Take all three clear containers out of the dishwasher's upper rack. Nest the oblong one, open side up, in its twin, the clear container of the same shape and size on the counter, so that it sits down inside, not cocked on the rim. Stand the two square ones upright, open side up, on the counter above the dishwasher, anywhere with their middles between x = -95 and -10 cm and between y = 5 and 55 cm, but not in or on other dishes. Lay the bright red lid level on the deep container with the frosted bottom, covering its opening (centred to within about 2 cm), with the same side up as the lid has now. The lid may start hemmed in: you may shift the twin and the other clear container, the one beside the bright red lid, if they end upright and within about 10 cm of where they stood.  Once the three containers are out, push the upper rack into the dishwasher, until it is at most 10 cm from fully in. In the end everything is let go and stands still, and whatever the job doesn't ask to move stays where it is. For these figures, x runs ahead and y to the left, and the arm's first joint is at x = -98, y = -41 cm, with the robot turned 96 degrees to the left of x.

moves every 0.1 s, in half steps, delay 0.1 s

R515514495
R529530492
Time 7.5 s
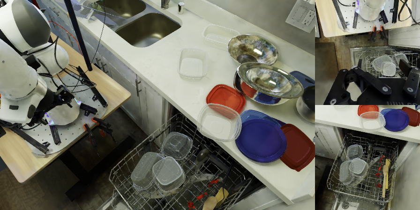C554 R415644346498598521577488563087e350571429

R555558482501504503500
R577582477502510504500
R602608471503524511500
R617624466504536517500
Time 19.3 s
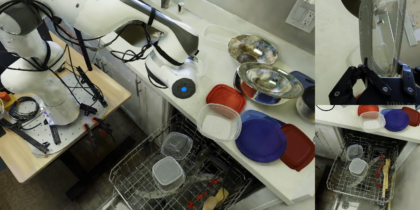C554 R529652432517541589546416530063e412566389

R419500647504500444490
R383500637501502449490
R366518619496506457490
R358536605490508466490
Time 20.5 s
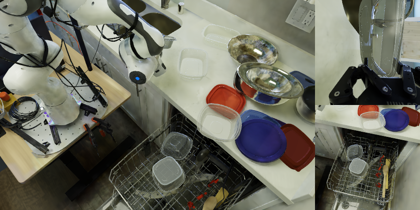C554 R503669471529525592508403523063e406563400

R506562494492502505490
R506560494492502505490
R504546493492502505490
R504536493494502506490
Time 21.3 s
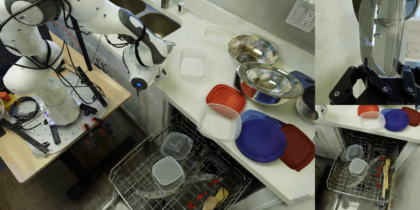C554 R505677471530525592509403523063e414566397

R497516493495502504490
R497512498
R496506500
R494504501
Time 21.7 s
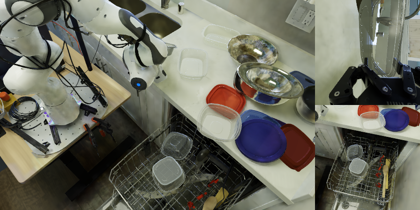C554 R505679470530527591510404525063e415566397

R496500502
hold
hold
hold
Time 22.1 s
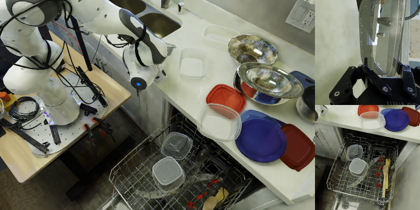C554 R504679470530527591510404526063e415566397

hold
hold
hold
hold
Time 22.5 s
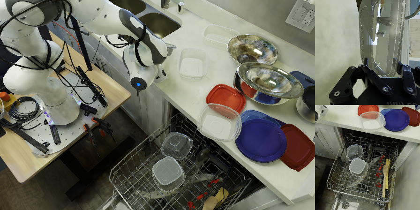C554 R505679470530527591511404525063e415566396

hold
R498500499500500500514
R498500499500500500512
R498500499500500500512
R498500499500500500507
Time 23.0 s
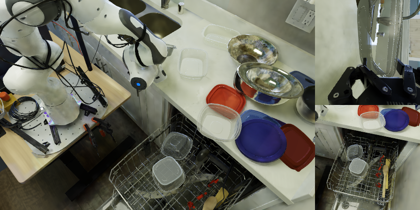C554 R505679470530527591511404525075e415566396

R499506502492500502500
R500512504485498505500
R497520505478498505500
R499524506474498505500
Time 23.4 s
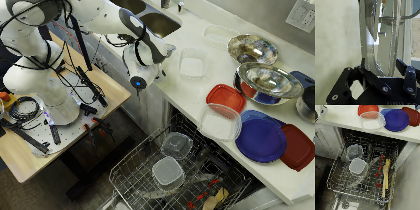C554 R504681470530531590513405528075e414566397

R500524507474496505500
R500526507472496504500
R503528507474496505500
R503528507474496505500
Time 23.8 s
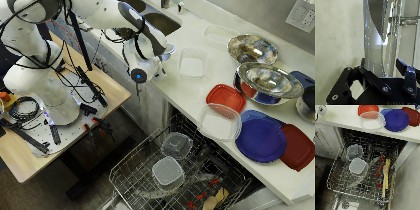C554 R504687470528545585515410542075e413566399

R500522496478498505500
R497518482482498503500
R491508461487498502500
R484502446493498500500
